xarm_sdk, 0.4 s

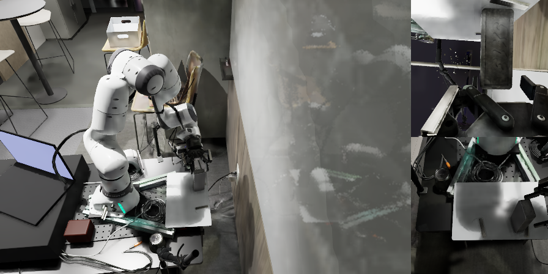R 359 63 166, 17 -93 -31, 98 20 -8, 73. Camera 341 -699 1103, 4 73 -69, 100 -6 0
arm.set_servo_cartesian([359.2, 63.4, 165.7, -165.8, 71.0, 115.2])
arm.set_gripper_position(696)

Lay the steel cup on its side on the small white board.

arm.set_servo_cartesian([318.3, -9.2, 208.4, -164.4, 52.9, 97.7])
arm.set_gripper_position(747)
